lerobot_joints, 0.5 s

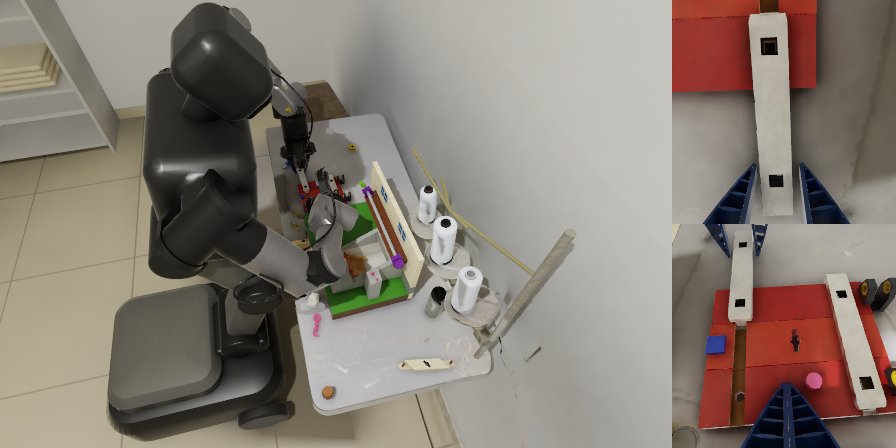R joints -45 -17 72 -76 116 -31 55, 268 187 24, 1 73 -69, 100 0 1, 0. L joints -28 85 -68 -106 -100 -38 -29, 223 359 21, 1 -19 -98, -100 -2 -1, 30. Camera 115 -677 1085, 14 58 -80, 97 -23 0
{"right_j1.pos": -45.4, "right_j2.pos": -17.1, "right_j3.pos": 71.7, "right_j4.pos": -76.2, "right_j5.pos": 115.5, "right_j6.pos": -31.4, "right_j7.pos": 55.0, "right_grip.pos": 0, "left_j1.pos": -28.2, "left_j2.pos": 85.2, "left_j3.pos": -67.8, "left_j4.pos": -106.2, "left_j5.pos": -99.9, "left_j6.pos": -38.5, "left_j7.pos": -28.9, "left_grip.pos": 29}

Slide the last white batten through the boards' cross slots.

{"right_j1.pos": -45.2, "right_j2.pos": -17.2, "right_j3.pos": 72.2, "right_j4.pos": -75.4, "right_j5.pos": 115.3, "right_j6.pos": -31.7, "right_j7.pos": 54.7, "right_grip.pos": 0, "left_j1.pos": -16.0, "left_j2.pos": 79.4, "left_j3.pos": -54.6, "left_j4.pos": -74.3, "left_j5.pos": -48.2, "left_j6.pos": -50.7, "left_j7.pos": 32.4, "left_grip.pos": 25}
